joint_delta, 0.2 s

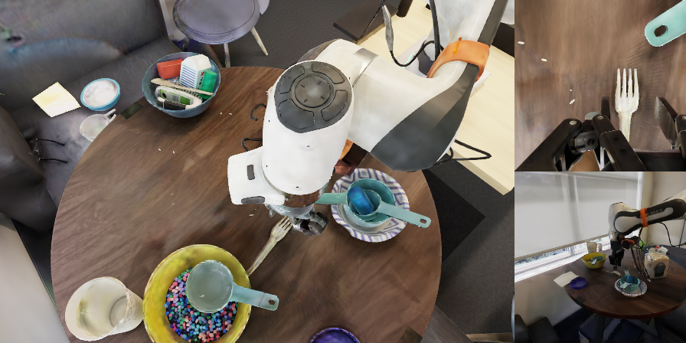R joints 2 35 8 -72 -7 106 1, 721 87 56, 1 -1 -100, -17 98 -1, 46. Camera 886 207 626, -30 -35 -89, -74 67 -1

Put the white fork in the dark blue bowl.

R498522502529504487490499
